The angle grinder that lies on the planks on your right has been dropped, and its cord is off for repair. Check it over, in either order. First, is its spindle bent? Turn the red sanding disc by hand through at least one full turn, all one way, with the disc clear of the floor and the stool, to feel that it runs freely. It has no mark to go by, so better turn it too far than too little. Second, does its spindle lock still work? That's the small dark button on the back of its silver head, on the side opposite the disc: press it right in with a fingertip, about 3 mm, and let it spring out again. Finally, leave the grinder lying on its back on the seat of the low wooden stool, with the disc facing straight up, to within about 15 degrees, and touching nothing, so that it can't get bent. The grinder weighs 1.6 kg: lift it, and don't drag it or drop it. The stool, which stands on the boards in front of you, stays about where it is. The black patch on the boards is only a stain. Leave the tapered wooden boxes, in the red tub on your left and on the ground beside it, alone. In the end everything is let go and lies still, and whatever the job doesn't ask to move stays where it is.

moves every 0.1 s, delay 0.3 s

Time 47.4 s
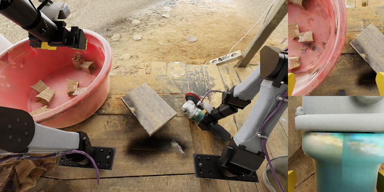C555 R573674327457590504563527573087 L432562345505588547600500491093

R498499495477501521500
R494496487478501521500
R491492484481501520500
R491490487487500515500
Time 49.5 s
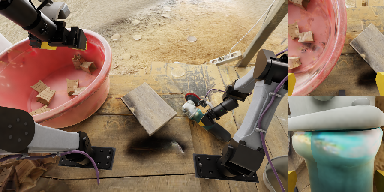C555 R574674327433571479551564558087 L432562345505588547600500491093

R497491494496499509500
R495492493497498504500
R497496496498498502500
R499499498
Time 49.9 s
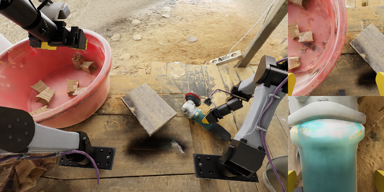C555 R576672328422559479542574552087 L432562345505588547600500491093

hold
hold
R500501499
R500501499
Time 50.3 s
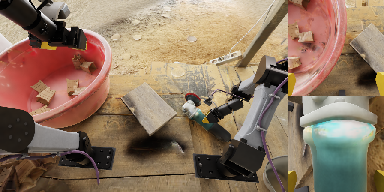C555 R575671327421557478540576551087 L432562345505588547600500491093

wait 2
R499504499500499499492
R498506499500499499492
R498506499500500499493
R497504498
R497503498
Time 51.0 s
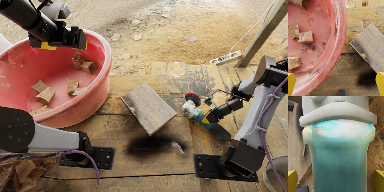C555 R575672328421557478541576552083 L432562345505588547600500491093

R497503498
R497503498
R497503498
R497502498499500499460
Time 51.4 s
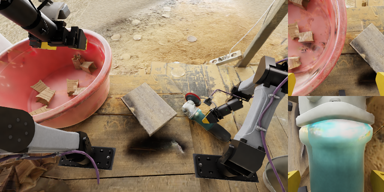C555 R575672328421558478541575552078 L432562345505588547600500491093

R498502498499500500460
R497500497498500500460
R497500497498500500460
R498500497498500500460
R498500497
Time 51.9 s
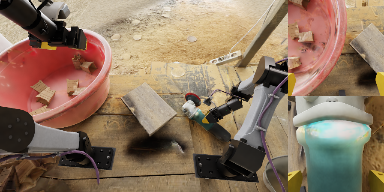C555 R575673328422558478541575553074 L432562345505588547600500491093

R498500497
R497496496502500497490
R496491495505501493490
R496482496511501487490
R496473497514500483490
R497455498514498482490
R498437501515496483490
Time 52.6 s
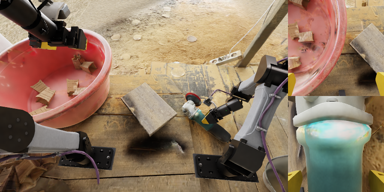C555 R575672327425564483546569557074 L432562345505588547600500491093

R497420505515496488490
R497428513513500497490
R495424517515500500490
R487421513515499501490
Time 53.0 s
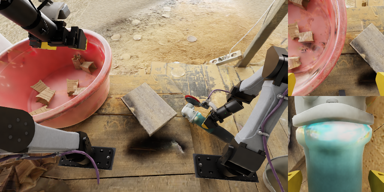C555 R575665322445582485554549568074 L432562345505588547600500491093

R484431506510499503490
R478422504511497504490
R466426511513496503490
R470437511512498503490
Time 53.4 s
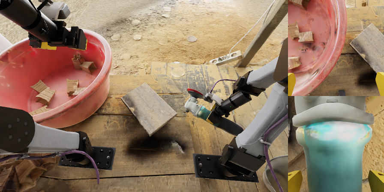C555 R577651326456589494556533576074 L432562345505588547600500491093

R462436519515497502490
R464445521515499503490
R467450522515500503490
R472454523515501504490
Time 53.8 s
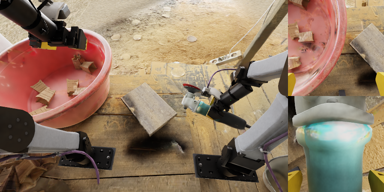C555 R570640327461592494550526583074 L432562345505588547600500491093

R478457523515502505490
R482459524515502505490
R487460524516502505490
R488459526517502505490
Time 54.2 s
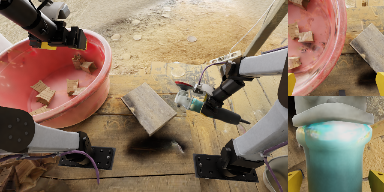C555 R562636328464593494547524585074 L432562345505588547600500491093

R486458527518501505490
R484457529519501505490
R483457530519501506490
R484457531520501506490
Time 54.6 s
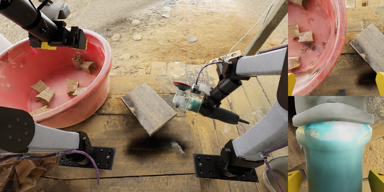C555 R561636328466594493548523584074 L432562345505588547600500491093

R488458531520501507490
R490458531520501507490
R491458531520501507490
R491459531520501507490
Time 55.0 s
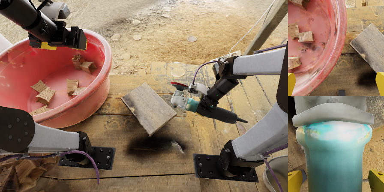C555 R559635328468594493547522585074 L432562345505588547600500491093

R492459531520501507490
R491459531520501507490
R491460530519501507490
R491465527516501507490
R491472523513500507490
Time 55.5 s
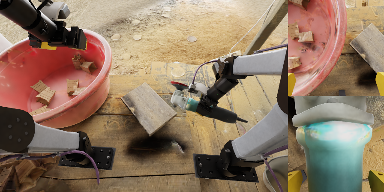C555 R559634329468595496548520586074 L432562345505588547600500491093

R492480516510500506490
R493489508506500505490
R496496504503500503490
R498499504
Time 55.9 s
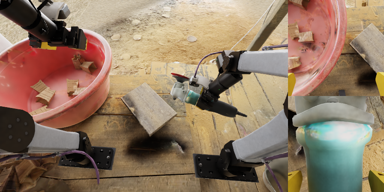C555 R557626334465593507548512587074 L432562345505588547600500491093

R499500503
R500500503
R500500502
hold
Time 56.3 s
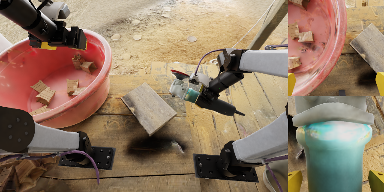C555 R556625335463592508547512587074 L432562345505588547600500491093

hold
hold
hold
hold
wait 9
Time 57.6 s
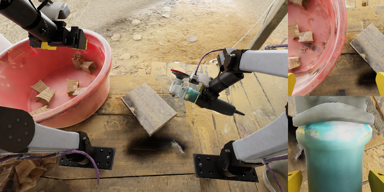C555 R556625335462592508547511587074 L432562345505588547600500491093

R495501500502497500490 L506505496498494499500
R489501501503494500490 L512511492496487497500
R480502502507489500490 L518518486493479496494
R472503502510485501490 L519521482492472495494
R465505501512480501490 L518520480492467495494
R461505503514478501490 L517521479492463495500
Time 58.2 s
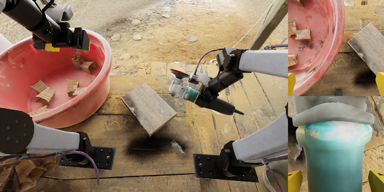C555 R554625336462592510545509589074 L437565344505590542600497496091

R460505506517476501490 L516522478491462495495
R459503510519476501490 L515523477490461495500
R460502513520476502490 L514523476490460496494
R459501516522476502490 L514525475489460496500
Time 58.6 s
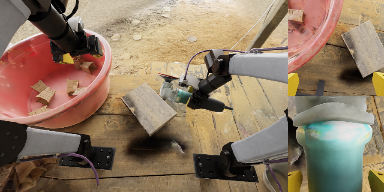C555 R544626335460591510528502596074 L445571340501593536598492519084

R458501518523476503490 L515527475488461497495
R457503519523476503490 L515528475487461497500
R457507519522476503490 L515529476486462498495
R456512521522476503490 L516530475486462498500
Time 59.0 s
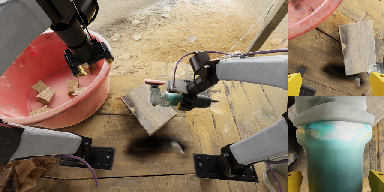C555 R531627335456589511504489599074 L454577334498596528586487549077

R455523522522476503490 L516529474486462498494
R454529524523476503490 L518529473486463497500
R455531525523478504490 L518526475486465496495
R458530525524479505490 L518525477487468496500
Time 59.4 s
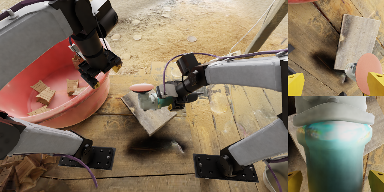C555 R517629335451586512477474594074 L463585328497599515562490578070

R464523525522484506490 L514520482489473497500
R470516526521487507490 L512517485491478498500
R478508524517492506490 L506511490493485499500
R484502523515495506490 L502508491495491501500
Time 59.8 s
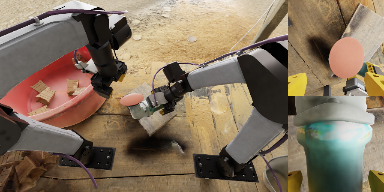C555 R507639335448585509458465584074 L470592323499600505537496593066

R487500521513497506490 L499507492495495502500
R488500520512498506490 L498507492495497502500
R488500519511498505490 L497507492495498502500
R489501518510499505490 L497507492495498503500
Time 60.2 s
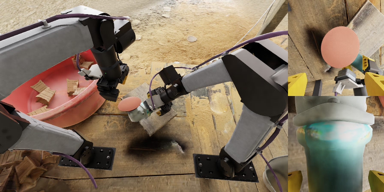C555 R504641337447584511453460579074 L472593322502600503527497596066

R490500517509499505490 L497505493496499503500
R490497516509499505490 L497503495497499502500
R491493515509500505490 L497501495
R491491514508500505490 L497500496
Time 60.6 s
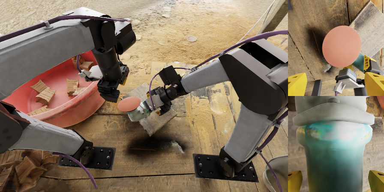C555 R504643338446584511452459578074 L472594322501600501525499597066

R492491512507500504490 L497500496
R494493509506500503490 L497500497
R496494507504500502490 L498500498
R497496505503500502490 L498500499
